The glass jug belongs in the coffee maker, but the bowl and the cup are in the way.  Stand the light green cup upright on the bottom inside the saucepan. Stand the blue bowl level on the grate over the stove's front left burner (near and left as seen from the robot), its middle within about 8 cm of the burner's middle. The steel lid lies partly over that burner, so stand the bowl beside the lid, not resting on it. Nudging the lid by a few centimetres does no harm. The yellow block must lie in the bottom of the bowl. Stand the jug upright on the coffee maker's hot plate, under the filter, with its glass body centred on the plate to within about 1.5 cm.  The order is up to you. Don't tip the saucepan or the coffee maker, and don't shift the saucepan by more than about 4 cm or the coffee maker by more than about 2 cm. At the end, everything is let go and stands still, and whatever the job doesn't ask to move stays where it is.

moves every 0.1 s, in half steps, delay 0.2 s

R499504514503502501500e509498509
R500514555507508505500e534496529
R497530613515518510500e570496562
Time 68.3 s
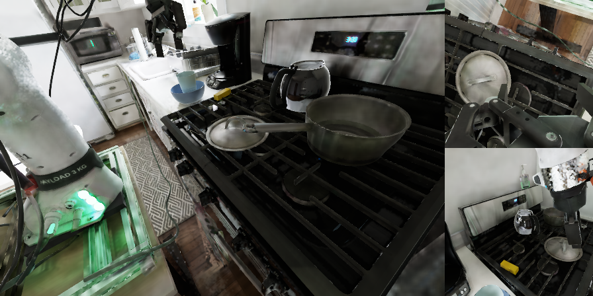C539 R458526393501593464418522553088e392426325

R492550675521532518500e613502600
R487570725523542526500e647514634
R485590751522550532500e670534656
R493572690514540526500e634534628
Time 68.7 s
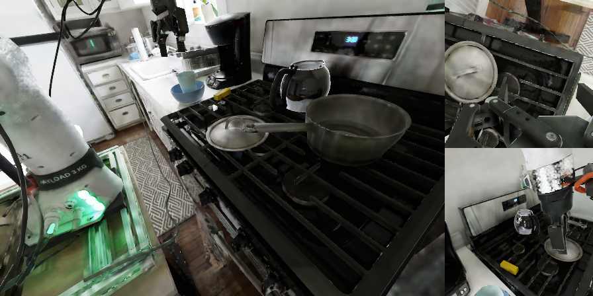C539 R456530407495596472422514561088e398426331

R495580684511542528500e632552627
R492578679511544528500e620564617
R488570672511546528500e609568605
R492554638508536523500e586560583
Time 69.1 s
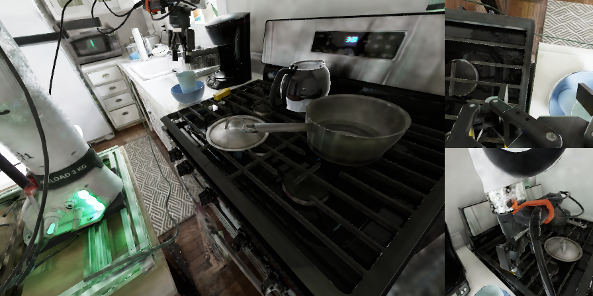C539 R454542435478596484436499577088e416430348

R500532589504524516500e556542554
R502512551503514510500
R502496529503508505500
R501490518501506502500
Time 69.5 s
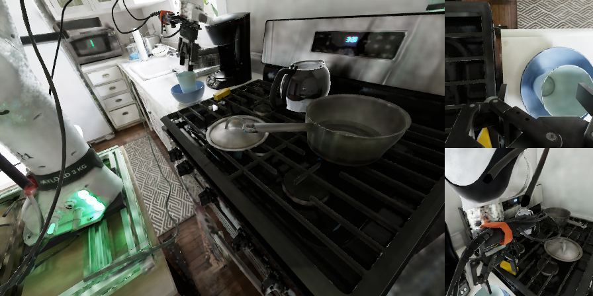C539 R452551453466594492449489586088e428437360

R499490512
R499492510
R497494506
R497496504
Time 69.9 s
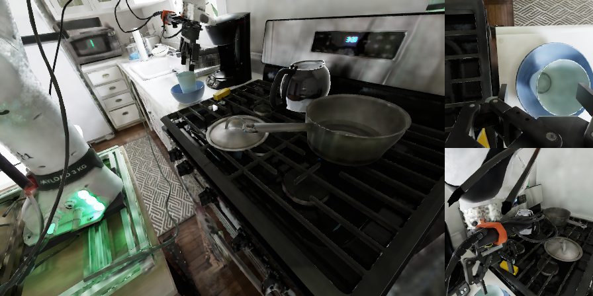C539 R453551454466594493451489586088e429438361

hold
hold
hold
hold
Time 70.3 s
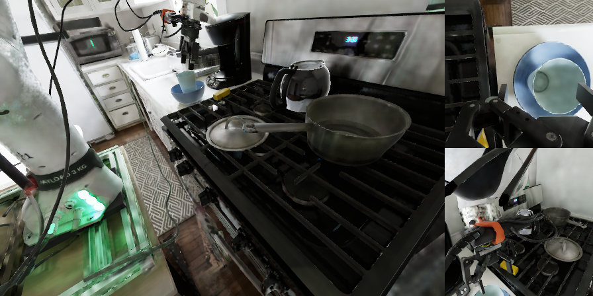C539 R453550455466594493452489587088e429438361

hold
hold
hold
hold
hold
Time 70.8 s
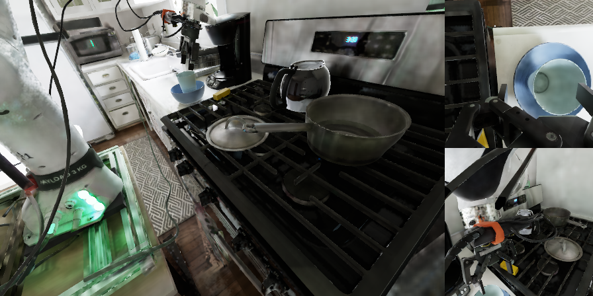C539 R453550455465594493452489587088e429439361

hold
R500526500500500500460
R501552502500500500460
R501566502500500500460
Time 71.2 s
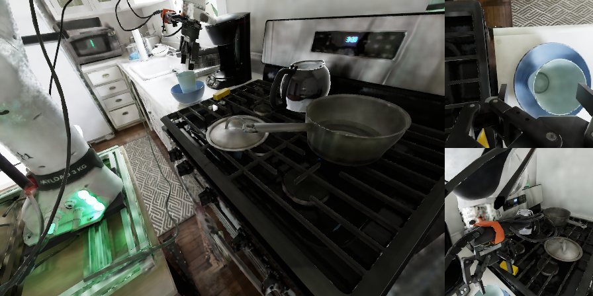C539 R452550455465593493452489587085e430439362

R504572503502500499460
R505568504503498496464
R506564503504498495474
R507544501505498493483
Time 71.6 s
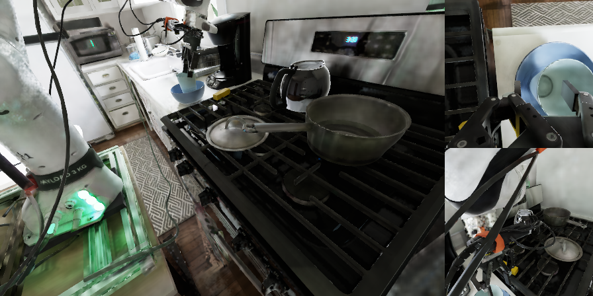C539 R452557455463592492453489588052e432441363

R509528500505496493493
R508516498505496493500
R508510498505496493500
R508508498505496493470
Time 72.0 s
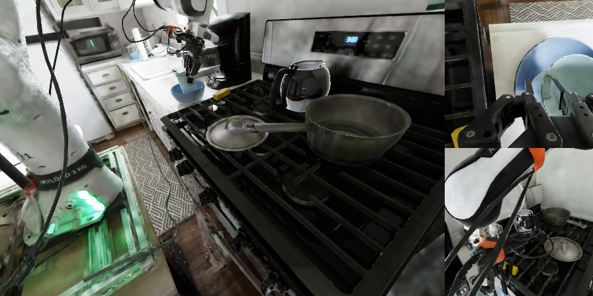C539 R452563455462592492454488588030e434443365

R508508498505496493470
R506506494503496494473
R503504494502496495483
R501500493500498496492
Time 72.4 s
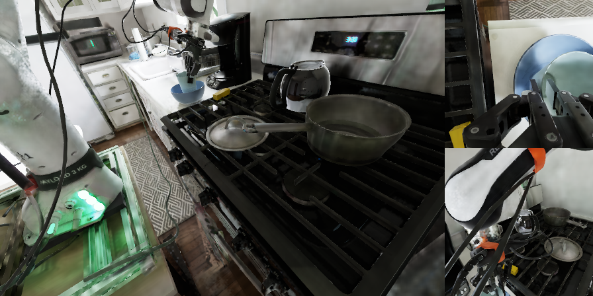C539 R452564456463593493453488588013e434443365

R502498495498498496495
R500498496499500498495
R499498498499500498495
R499468498
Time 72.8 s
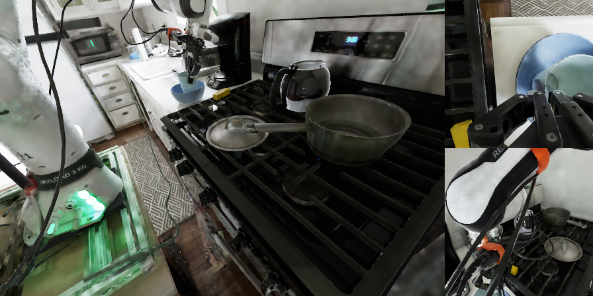C539 R453564455465593493452488587005e433443365

R500440500
R504394495498498501495
R505360488496496502495
R521344471497484504495
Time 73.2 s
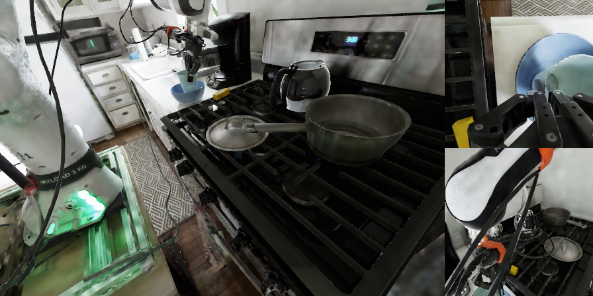C539 R453561455466594494451488586005e432441364

R540342456497474504495
R557354437498460505495
R572366427498454505495
R577376424497450506495
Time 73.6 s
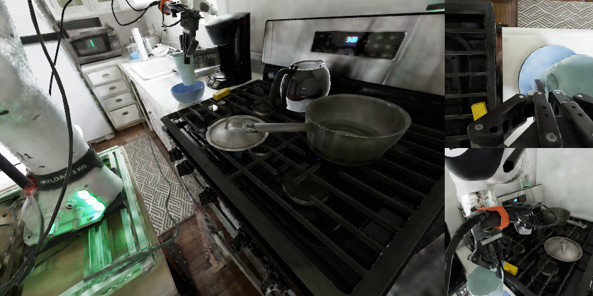C539 R456541451468594491443489582005e427436358

R576378425497448506495
R566392437497454506495
R556406447497460506495
R535438468498472505495
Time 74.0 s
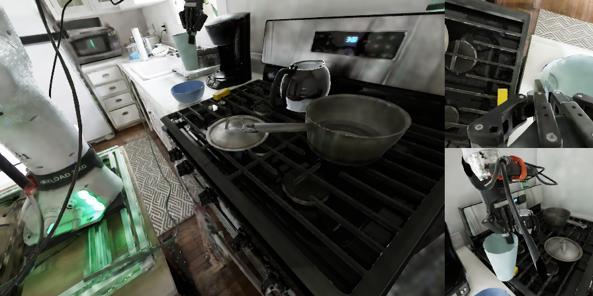C539 R468521439472594482423490563005e425434353

R519464485498484505495
R509482495497492506495
R505490497497496506495
R504490498497496506495
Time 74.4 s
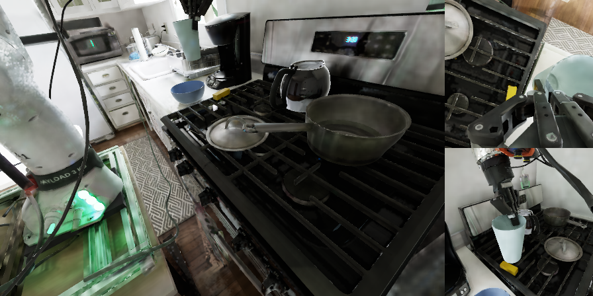C539 R472514435475594479417490555005e424433352

R504490500497498506495
R505492502498498505495
R507496505
R506502506
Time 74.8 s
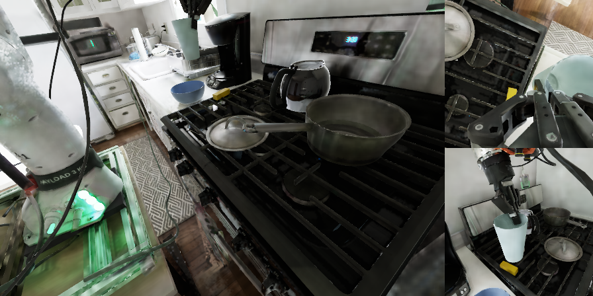C539 R472513434474594478417490554005e425433352

R503502505
R499502503
hold
R497498499
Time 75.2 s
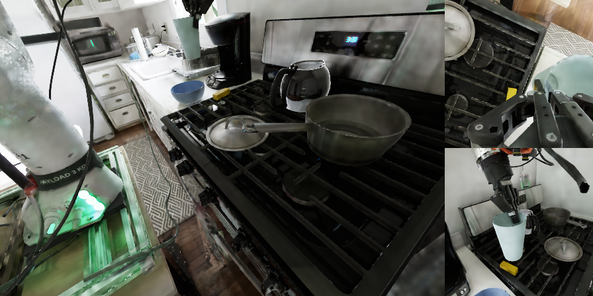C539 R473513435472593477417488554005e426434353

R496498497
hold
hold
hold
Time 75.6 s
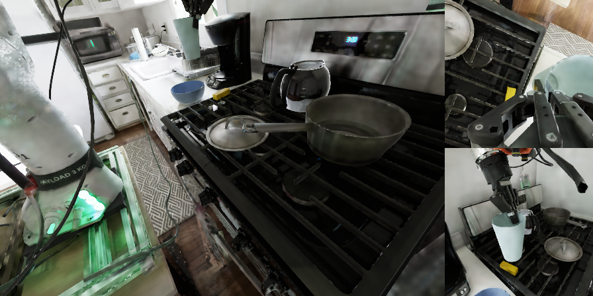C539 R473513435472593477416488554005e427434353

hold
hold
hold
hold
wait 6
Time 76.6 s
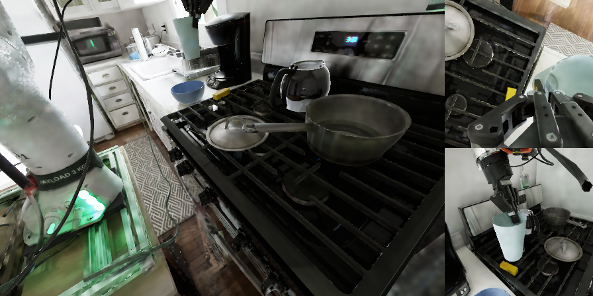C539 R473513435472593477416488554005e426434353

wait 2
R502500504
R514500501e505502502
R552500490504498500495e520508503
R606498473507496501495e540516506
R668498449510492501495e564528509
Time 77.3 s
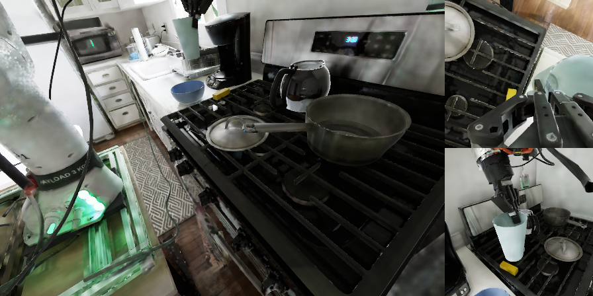C539 R473513434472593477417489554005e427434352

R723500421512488501495e592544510
R761508389510484501495e615558511
R695512420506486503495e596554514
R701516397505486504495e606564511
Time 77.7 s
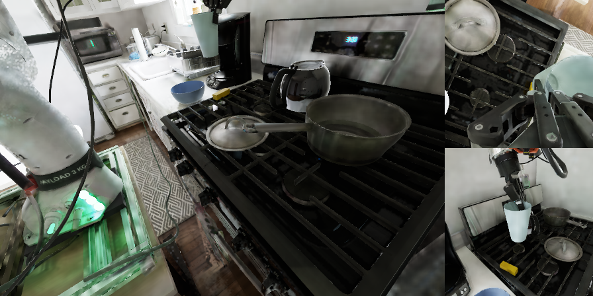C539 R496511423475595480415489552005e432436351

R708516363502482504495e613574503
R730512311499480503495e622584491
R673510353500484504495e599572494
R663514335498486505495e600580487
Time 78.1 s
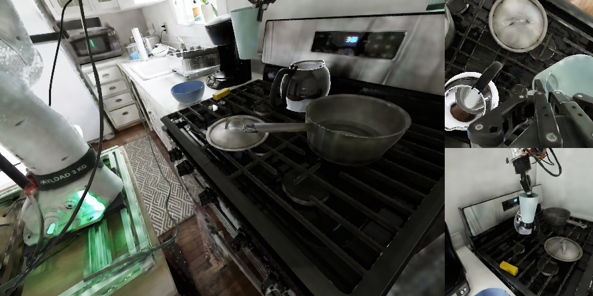C539 R527513402478595480412489546005e444441349

R647516326494484506495e597584482
R642514303491482505495e596588476
R625516306492484506495e591588471
R597516334494486506495e577582474
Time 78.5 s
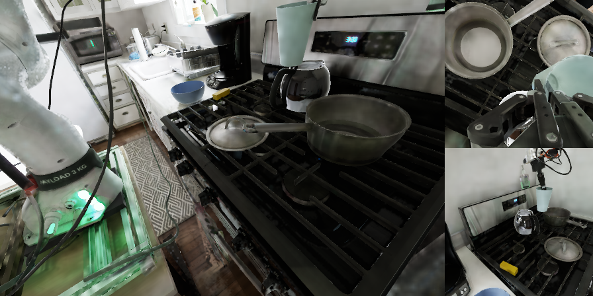C539 R551513371478595477410489542005e456449344

R568514393496488505495e560568486
R539510454496490505495e543554500
R521506498497492504495
R513504516497494504495
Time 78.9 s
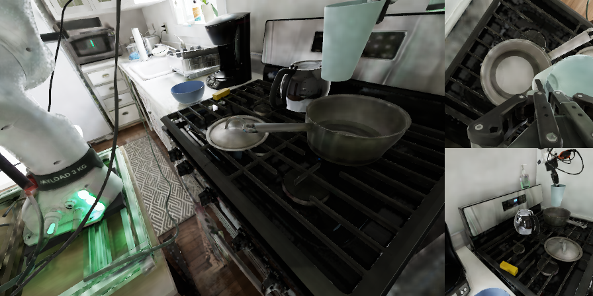C539 R565515344478594474408489538005e464455339

R509506518499494503495
R509508513499494503495
R508510511497494504495
R509508509
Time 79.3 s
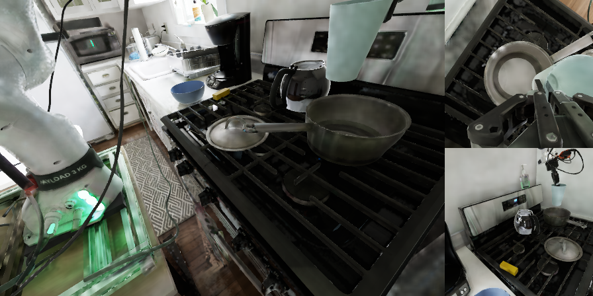C539 R566514343478594473408489537005e466458339

R511504508
R509498504
R505492502
R501490497
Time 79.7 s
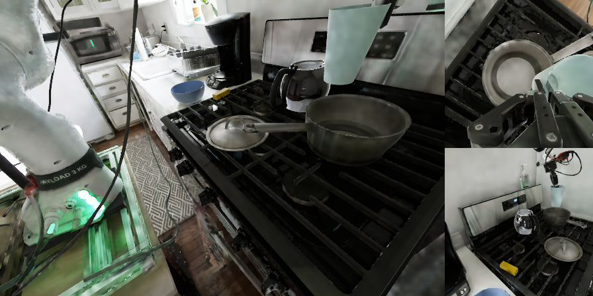C539 R566516345477593472407488536005e467460340

R498492496
R498498496
R496500497
R496502497
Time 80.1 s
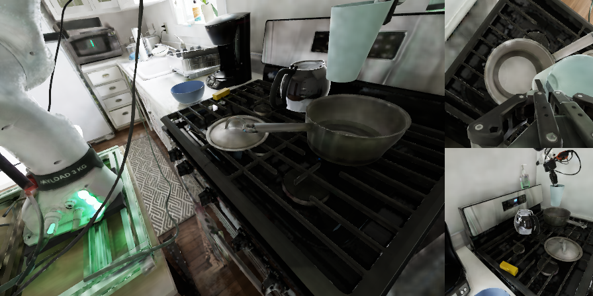C539 R567515345478593472407488535005e468461340

R496502497
R496502497
R496502497
R496502497
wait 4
R498496501
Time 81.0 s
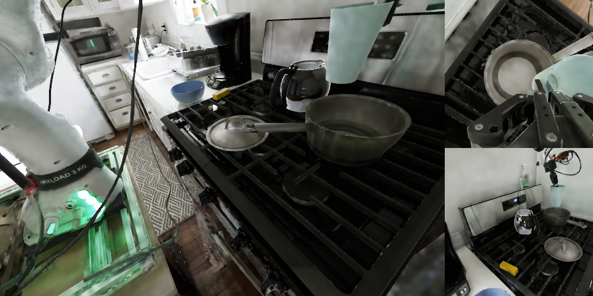C539 R567516345477593472407488536005e468461340

R498496501
hold
hold
hold
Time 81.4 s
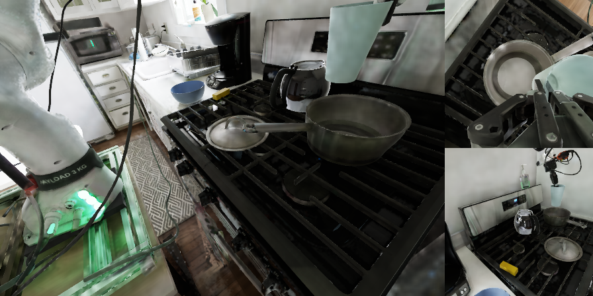C539 R566515344477593472407488536005e468461340

R504502503
R505504502
R505504502
R505502502
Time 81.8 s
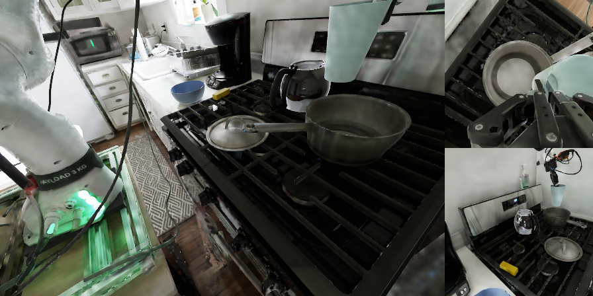C539 R566515344477593471407488535005e467460340

R504502503
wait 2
R514516488
R527532474
R539550463
R547566457
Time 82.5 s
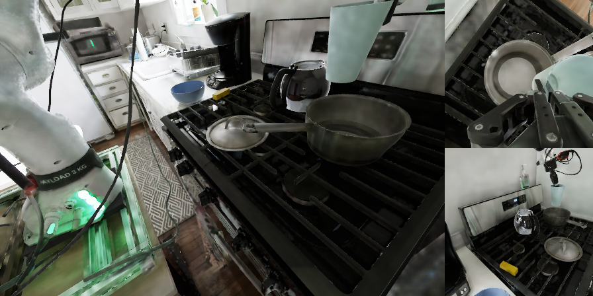C539 R567516344478593471407488535005e468461340

R545578462
R541584471
R531588486
R520588494
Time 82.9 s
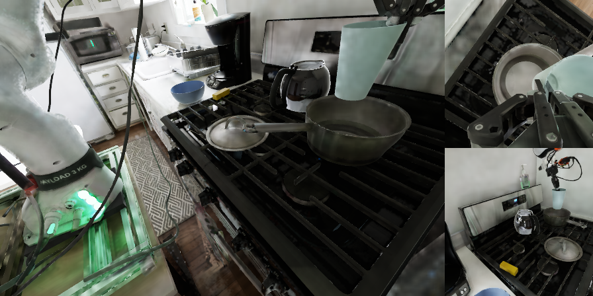C539 R571524338477593472407488536005e470465338

R509588500
R503588501
R500588500
R497590499
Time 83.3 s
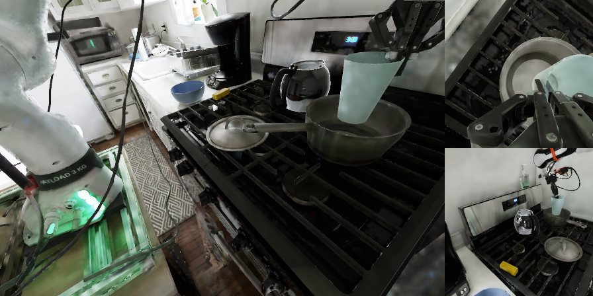C539 R574538337478593472407488534005e473468337

R497578499
R497564499
R499550498
R502540499
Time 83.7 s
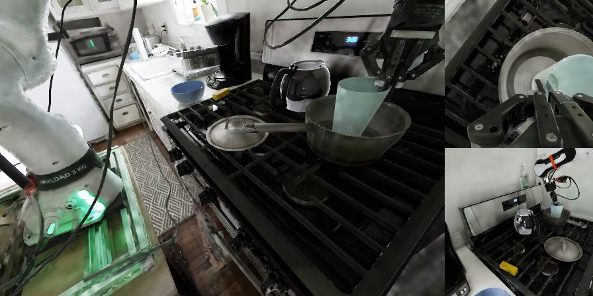C539 R574550337478593472407488534005e473469337

R502526499
R502518499
R503510501499504498527
R503506501499504498527
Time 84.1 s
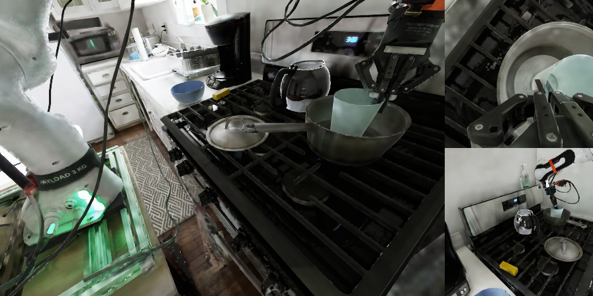C539 R574555337477593472407488534005e473469337

R502506499500504500525
R502504499500504500516
R502476499500504500507
R501448502
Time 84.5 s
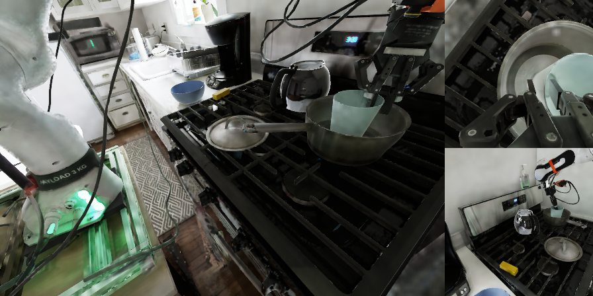C539 R574555337478593472407488534029e473469337

R484410520504508498500
R464380538506512499500
R439364560511518499500
R422362574513524500500
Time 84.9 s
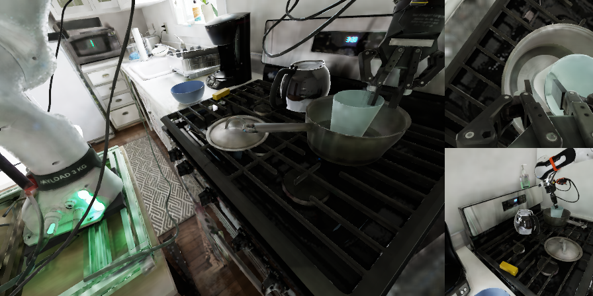C539 R575550337479594473407490536033e472468337

R408370579513526500500
R401378578513526500500
R407398568512522501500
R413412558510520501500
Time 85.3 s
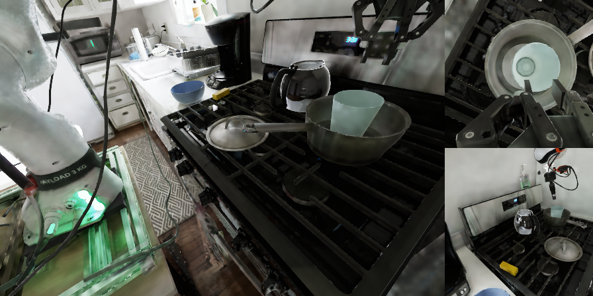C539 R568528348481597483412491547033e465456337

R433446536506512503500
R450472518503508505500
R464492508500504504500
R473500505498502505500
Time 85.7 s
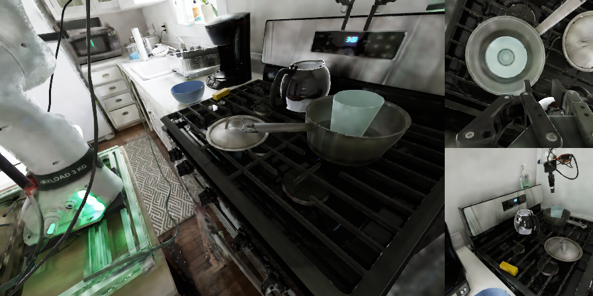C539 R561518355482598489416490553033e458449337

R478500505
R480496506
R483494507
R487492505
